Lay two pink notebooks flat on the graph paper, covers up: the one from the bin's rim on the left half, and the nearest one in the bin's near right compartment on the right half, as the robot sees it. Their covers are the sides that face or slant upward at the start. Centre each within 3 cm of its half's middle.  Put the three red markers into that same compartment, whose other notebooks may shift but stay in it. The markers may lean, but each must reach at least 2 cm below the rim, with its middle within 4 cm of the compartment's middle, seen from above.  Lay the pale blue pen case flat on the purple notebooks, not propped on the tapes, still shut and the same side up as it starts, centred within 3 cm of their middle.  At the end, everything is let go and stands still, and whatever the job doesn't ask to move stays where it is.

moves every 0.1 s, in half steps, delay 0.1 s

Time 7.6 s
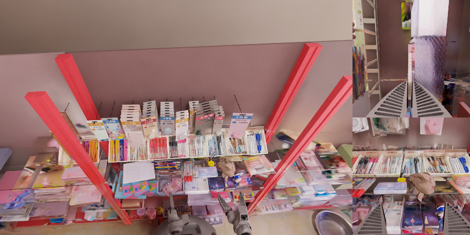C547 R569780362491536593600503509118e557738196 L480842386487505599502600496007e444780264

L498484490496500500493
L499462486492500498493
L499446484494500500493
L497450484494500500493e472494469
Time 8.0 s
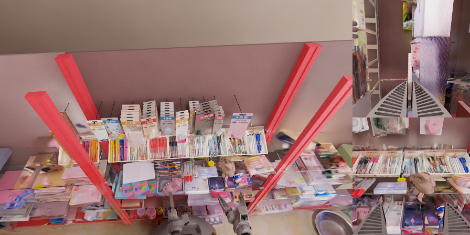C547 R569780362491536593600503509118e557738196 L480838384487508599503600492007e441780262

L496470490e485496479
L494490494
L496498498
hold
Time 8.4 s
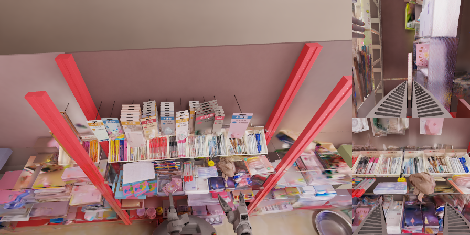C547 R569780362491536593600503509118e557738196 L480833383488510599503599490007e437779258

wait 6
L474492491494502500493
L447484483488504499493
L431478479486506499493
L429478476486506499493
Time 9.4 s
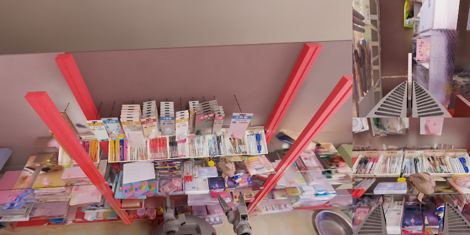C547 R569780362491536593600503509118e557738196 L474831381489516598504599484007e428776256

L427478478488506499493
L451486484492504502493
L457492482490504500493
L443486479486506497493e433446477
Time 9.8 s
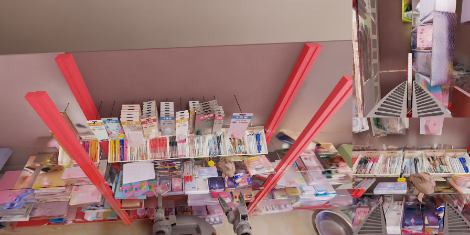C547 R569780362491536593600503509118e557738196 L462827377492523597504597477007e412768253

L433482477484506499493e419428476
L465498476488506499493
L463494478488506499493
L447486477486506497493
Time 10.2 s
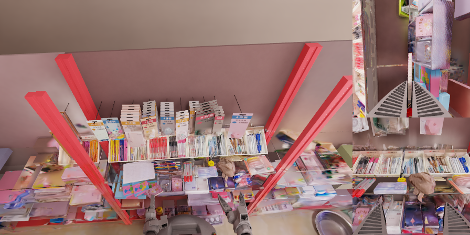C547 R569780362491536593600503509118e557738196 L451824374495531595504595469007e400757250

L441480473484506499493
L467492476488506499493
L461474470488506499493
L440448463486504499493
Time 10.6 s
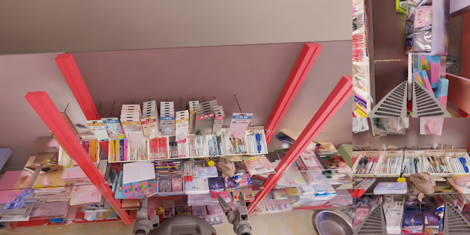C547 R569780362491536593600503509118e557738196 L439819371497538592503592462007e389740249

L455430448488504499493
L475434433486502499493e483384435
L485428431488498497493e499412406
L483424433492494496493
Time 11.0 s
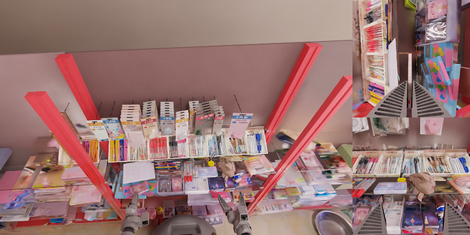C547 R569780362491536593600503509118e557738196 L429799367497540592502592460007e382717243

L473426471496500492493
L462428508498506490493
L458466530497512488493e530478415
L460494548499514486493e518510459
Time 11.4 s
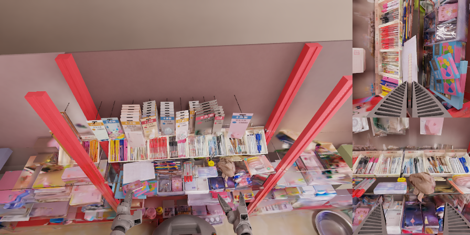C547 R569780362491536593600503509118e557738196 L424783366502541591505591459007e385704226

L457494564503514486493
L474492545502508492493
L480498545500510494493
L475502559498514490493
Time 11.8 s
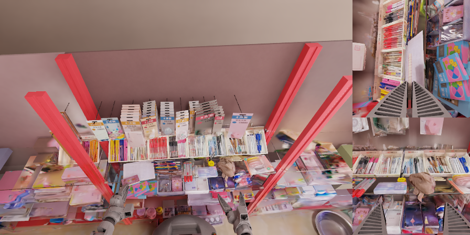C547 R569780362491536593600503509118e557738196 L418782375512541590509590458007e386706224

L466502570501516488493
L480498549502512492493
L481500551502512494493
L479508561500514490493
